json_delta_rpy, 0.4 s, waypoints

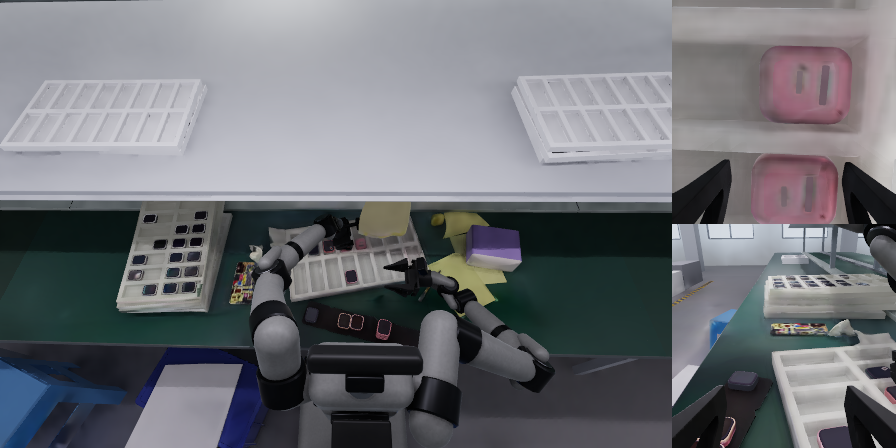R 337 -102 173, 1 100 5, 100 -1 -1, 62. L 540 23 38, 7 -34 -94, -98 -19 0, 59. Camera -109 26 1220, 52 3 -85, 2 -100 -3

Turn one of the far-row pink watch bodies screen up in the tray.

{"right": {"position": {"x": 0.1, "y": 0.3, "z": 0.6}, "rotation": {"roll": 0.2, "pitch": -0.1, "yaw": -0.1}, "grip": 0.72}, "left": {"position": {"x": -1.7, "y": 3.6, "z": -13.3}, "rotation": {"roll": 0.6, "pitch": 0.6, "yaw": 0.5}, "grip": 0.67}}
